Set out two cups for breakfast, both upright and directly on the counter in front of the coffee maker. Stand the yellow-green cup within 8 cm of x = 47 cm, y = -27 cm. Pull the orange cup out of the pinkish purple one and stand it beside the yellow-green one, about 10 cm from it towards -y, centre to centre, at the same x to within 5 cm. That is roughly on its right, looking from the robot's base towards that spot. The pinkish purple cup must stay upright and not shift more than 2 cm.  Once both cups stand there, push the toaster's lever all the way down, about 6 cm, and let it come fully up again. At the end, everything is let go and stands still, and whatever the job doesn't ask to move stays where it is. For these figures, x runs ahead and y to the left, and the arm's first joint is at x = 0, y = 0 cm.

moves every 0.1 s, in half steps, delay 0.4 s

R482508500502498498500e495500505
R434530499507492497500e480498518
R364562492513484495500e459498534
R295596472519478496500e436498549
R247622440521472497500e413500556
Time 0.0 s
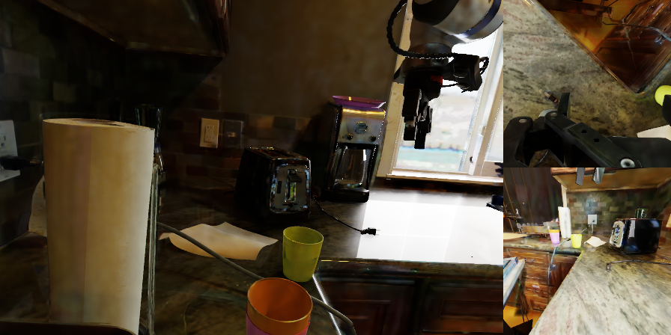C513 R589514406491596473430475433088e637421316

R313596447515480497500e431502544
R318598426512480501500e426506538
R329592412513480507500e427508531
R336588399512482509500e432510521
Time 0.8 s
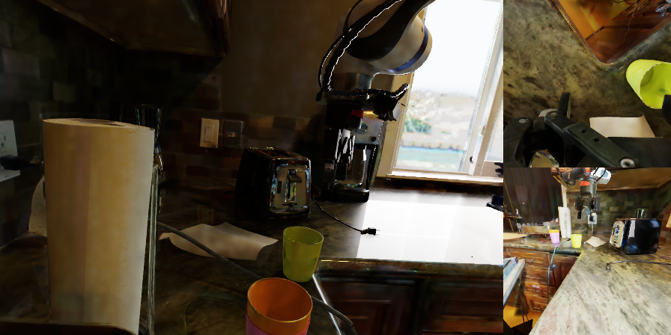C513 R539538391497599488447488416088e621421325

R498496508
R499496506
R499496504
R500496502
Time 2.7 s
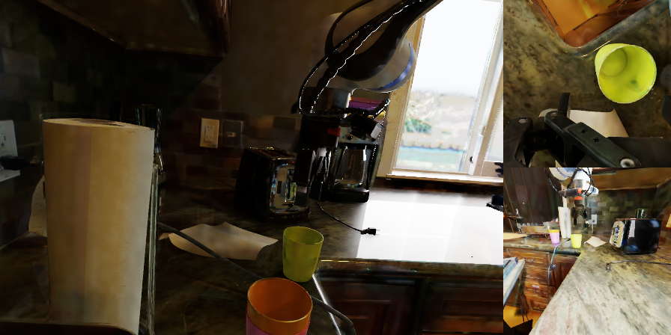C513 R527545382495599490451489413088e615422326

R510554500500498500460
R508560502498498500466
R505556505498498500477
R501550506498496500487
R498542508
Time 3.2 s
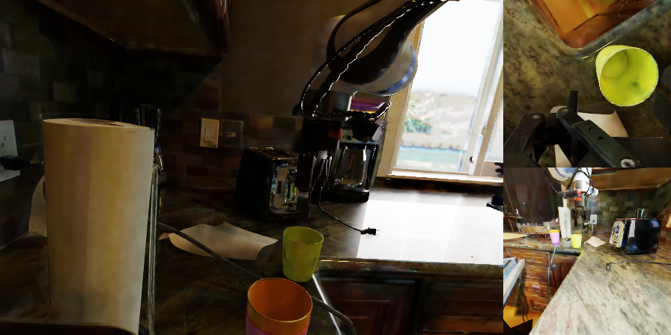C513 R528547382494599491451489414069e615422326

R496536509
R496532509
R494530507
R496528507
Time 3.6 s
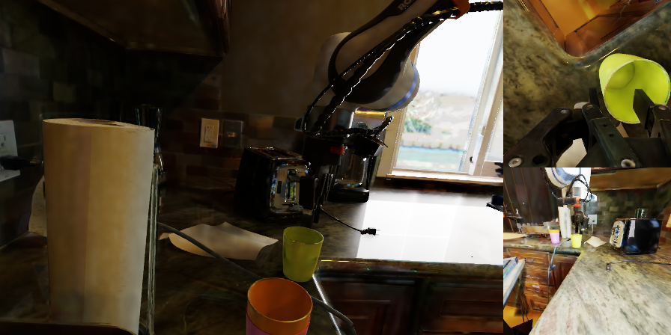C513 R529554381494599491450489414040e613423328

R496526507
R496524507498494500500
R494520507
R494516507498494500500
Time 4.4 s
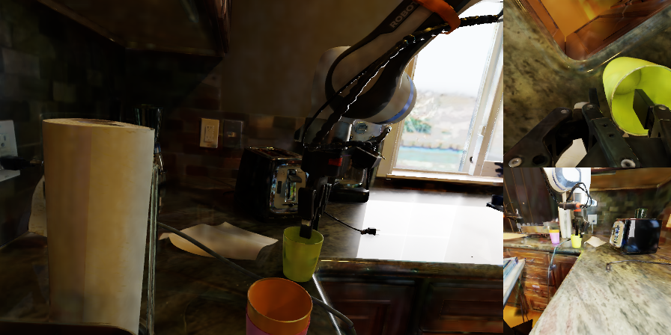C513 R530559381495599491449489414040e610424330

R497510505
R495508505
R494502507
R494498507
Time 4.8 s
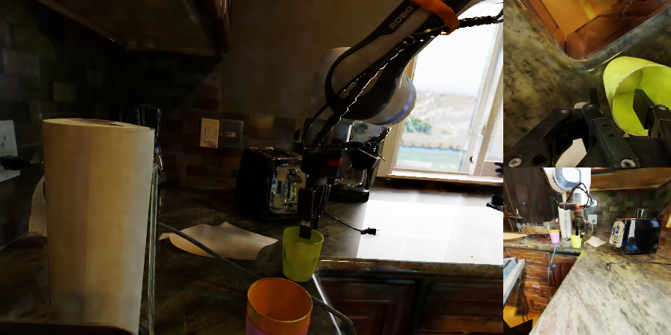C513 R529559381494599491450489414040e610424330

R495498505
hold
hold
hold
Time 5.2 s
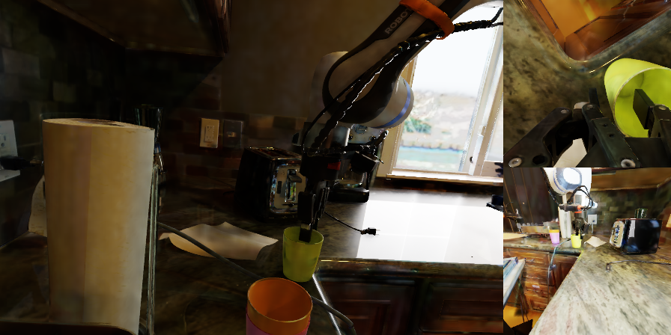C513 R529561382495599490452489413040e609424331

R503498497
R503498497
R503498497
R503498497
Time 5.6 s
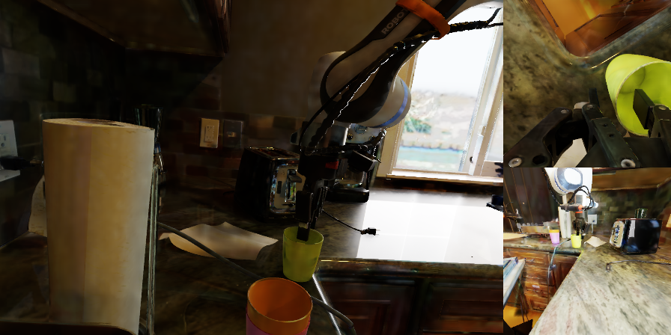C513 R529561382495599490452489413040e608425332

R503498497
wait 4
R500498500500500500460
R500496500500500500460
R500496500500500500463
R502498500500500500474
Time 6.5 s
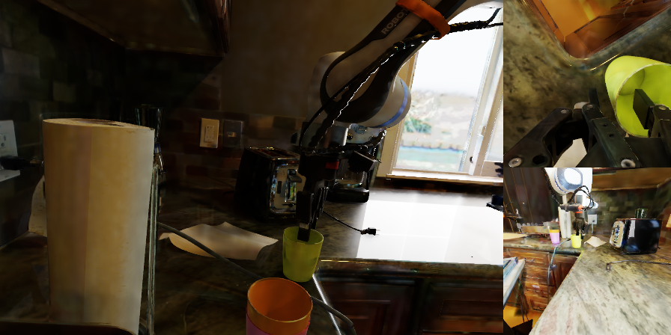C513 R529561382495599490452489413040e608425332

R502498500502500500484
R502498500502500500494
R502492498
R502484498
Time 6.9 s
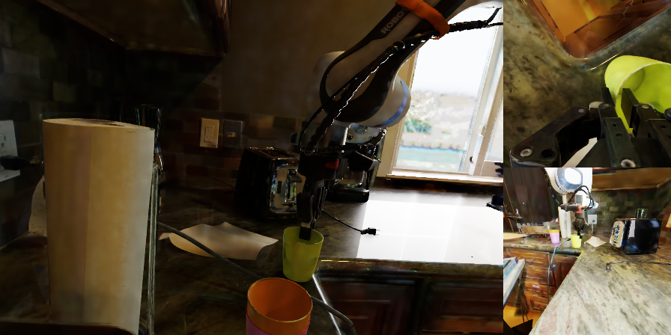C513 R529561382495599490452489413011e608425332

R502464498
R502446498
R502422500
R504404501
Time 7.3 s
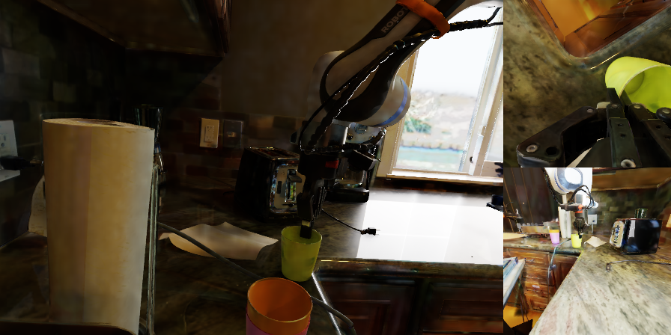C513 R529560382495599490452489413004e608425331

R505426503
R507454506
R509482506
R509500506503504497496
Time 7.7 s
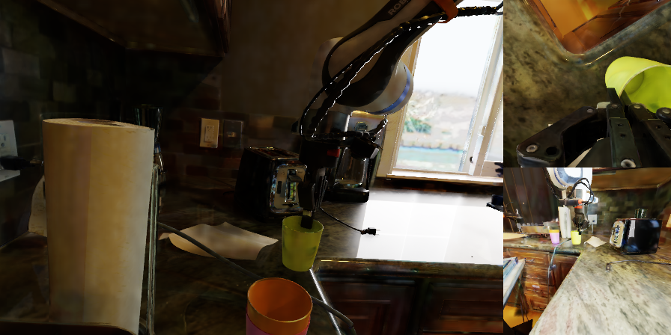C513 R528553382494599489452488413004e612423329

R509506506503504495496
R508506508503504497496
R507506506
R503506505
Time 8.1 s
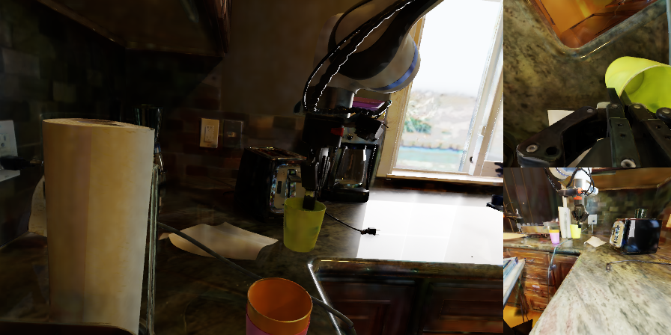C513 R528545381493599489453487413004e617422325

R502504502
R502504502
hold
hold
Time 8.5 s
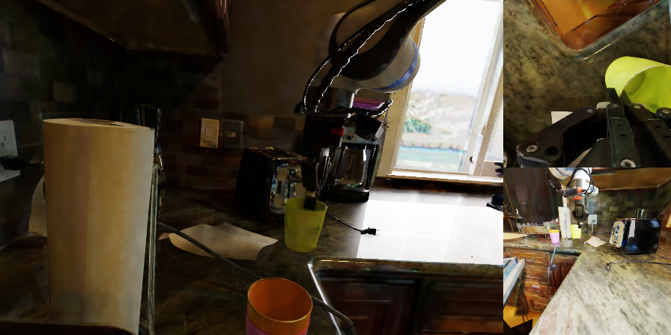C513 R529545382494599490452488413004e617422325

hold
hold
hold
hold
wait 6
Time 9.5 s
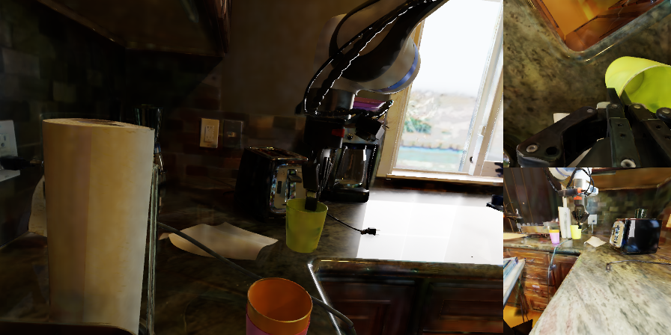C513 R529545382495599490451489413004e617422325

R514500509
R532502522
R551502536500502500496
R567502546500506500496
R575498550500512500496
R577496548500516500496
R578492544502516502496
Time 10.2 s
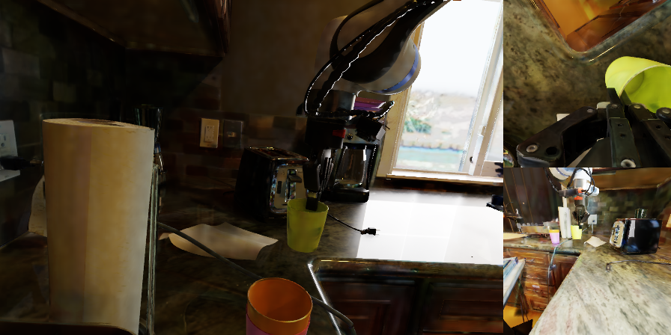C513 R531546384495599490450489414004e617422326

R577490542502518502496
R577490540502518502496
R577490540502518502496
R577490540502520502496
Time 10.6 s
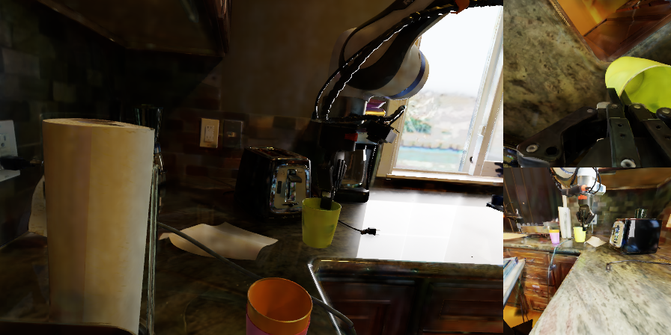C513 R540548392495599490444489418004e618422327

R577490542502520502496
R577492542502520502496
R575492542502520502496
R575492542500522502496
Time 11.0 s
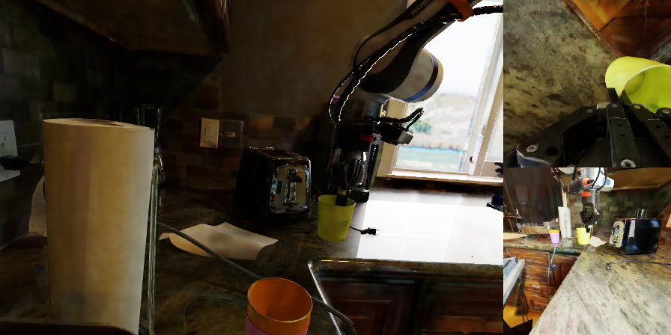C513 R552548401494599491435489425004e621422327

R573492541500522502496
R573492541500522502496
R570492543502522502496
R570494545502522500496
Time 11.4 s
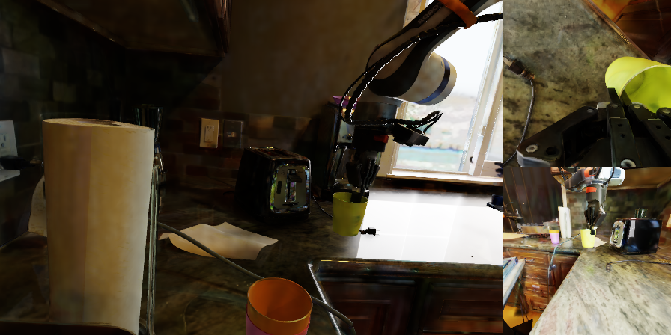C513 R563548409493599492426489433004e624422327

R569494547500522500496
R569496549500522500496
R568496552500522500496
R567498556500524500496
